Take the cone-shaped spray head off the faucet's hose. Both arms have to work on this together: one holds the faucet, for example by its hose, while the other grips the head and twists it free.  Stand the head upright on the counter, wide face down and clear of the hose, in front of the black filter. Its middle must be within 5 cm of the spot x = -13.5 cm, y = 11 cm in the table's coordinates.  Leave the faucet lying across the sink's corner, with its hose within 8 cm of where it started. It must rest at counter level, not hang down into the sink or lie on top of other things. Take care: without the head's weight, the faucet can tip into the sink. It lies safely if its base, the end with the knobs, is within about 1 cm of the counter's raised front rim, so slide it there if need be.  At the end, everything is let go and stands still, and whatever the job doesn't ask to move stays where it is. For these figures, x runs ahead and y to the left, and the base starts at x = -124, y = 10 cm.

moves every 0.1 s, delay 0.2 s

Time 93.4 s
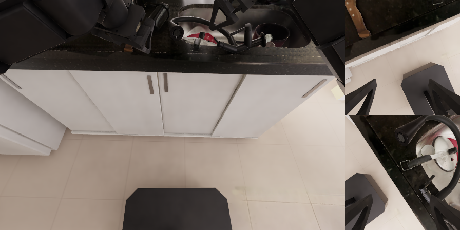C560 R532558362463588529561499579084e604546297 L476562339516593534591500457081e399529297

B520493500
B520493500
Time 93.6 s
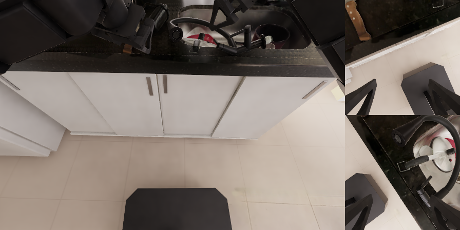C560 R532558362463588529561499579084e604546297 L476562339516593534591500457081e399529297

B520493500
B520493500
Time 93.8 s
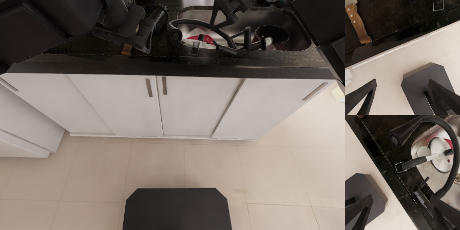C560 R532558362463588529561499579084e604546297 L476562339516593534591500457081e399529297

B520493500
B520494500
